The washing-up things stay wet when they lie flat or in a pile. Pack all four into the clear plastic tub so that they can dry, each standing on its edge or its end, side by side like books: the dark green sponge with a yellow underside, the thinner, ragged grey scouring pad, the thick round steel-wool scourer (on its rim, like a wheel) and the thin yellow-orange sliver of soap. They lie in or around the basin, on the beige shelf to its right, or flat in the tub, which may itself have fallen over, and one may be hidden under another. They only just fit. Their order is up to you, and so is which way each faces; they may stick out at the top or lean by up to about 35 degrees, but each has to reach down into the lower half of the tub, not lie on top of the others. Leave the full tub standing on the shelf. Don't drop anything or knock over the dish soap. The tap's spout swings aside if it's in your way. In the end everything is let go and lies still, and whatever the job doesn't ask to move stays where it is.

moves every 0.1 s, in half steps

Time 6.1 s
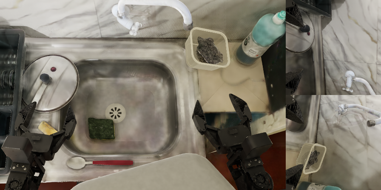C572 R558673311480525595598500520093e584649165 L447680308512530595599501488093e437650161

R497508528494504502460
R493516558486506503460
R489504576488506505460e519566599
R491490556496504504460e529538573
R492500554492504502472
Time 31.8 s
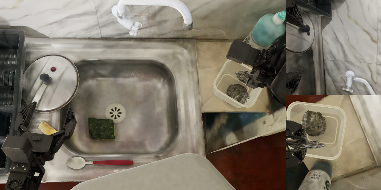C572 R599694331512596526539471587018e628601253 L447680308512530595599501488093e437650161

R500500500500500500483
R500500500500500500483
R500500500500500500483
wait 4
R500458500500500500504
R500414500
R498390508
R496392506
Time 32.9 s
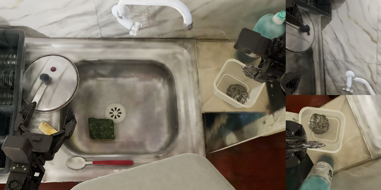C572 R599681331512596525540472587018e629597252 L447680308512530595599501488093e437650161

R474418505506492500500
R454440506510484500500
R436476497508480502500
R430496499508478502500
R422508496508476504500
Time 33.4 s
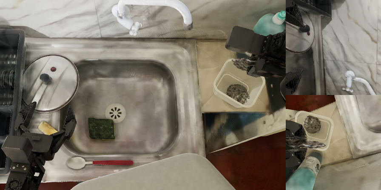C572 R585669331506594534527466590018e628593252 L447680308512530595599501488093e437650161

R422512498510476504500
R426518497508476504500
R424520495508474502500
R454512498506484502500
R454518496504484502500
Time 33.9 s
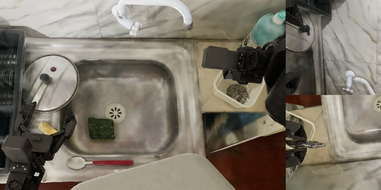C572 R569672331497591541511460591018e627596255 L447680308512530595599501488093e437650161

R444526499508480502500
R432534493508476502500
R434538491506476502500
R432538493508474502500
R434538493508476502500
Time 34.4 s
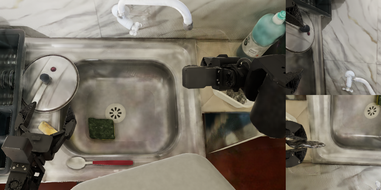C572 R553679331485587547493452588017e625600258 L447680308512530595599501488093e437650161

R436540491506476502500
R434540493508474504500e489530512
R438540493508476502500e487532511
R438542491506478502500
R434538493508476504500
